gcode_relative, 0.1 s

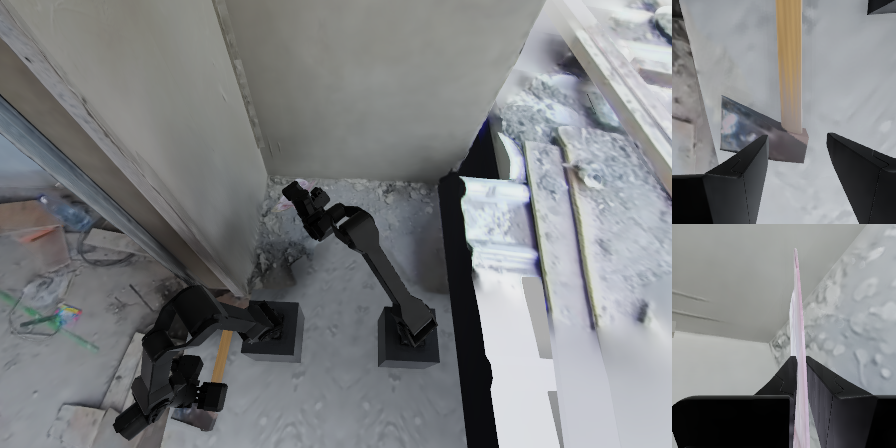R 470 161 104, 82 33 -48, -27 -51 -82, 3. L -172 368 130, 0 -1 -100, -5 -100 1, 41. Camera -175 0 1121, 47 3 -88, 5 -100 -1

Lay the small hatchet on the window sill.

T1 G91 G1 X-0.8 Y-0.4 Z-9.9 A-1.4 B0.2 C0.2 S0.0
